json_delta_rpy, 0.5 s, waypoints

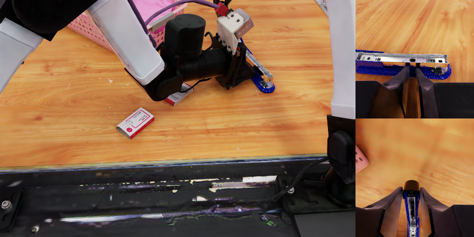R 515 -183 90, 47 16 -87, 29 -96 -3, 28. L 302 -224 25, 34 -94 -11, -94 -34 2, 8. Camera -218 -27 437, 68 -4 -74, -6 -100 0

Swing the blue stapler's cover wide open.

{"right": {"position": {"x": 6.8, "y": 1.4, "z": -34.9}, "rotation": {"roll": -1.5, "pitch": 0.7, "yaw": -1.0}, "grip": 0.23}, "left": {"position": {"x": -0.1, "y": 4.1, "z": -8.7}, "rotation": {"roll": 1.4, "pitch": 1.0, "yaw": -0.1}, "grip": 0.09}}
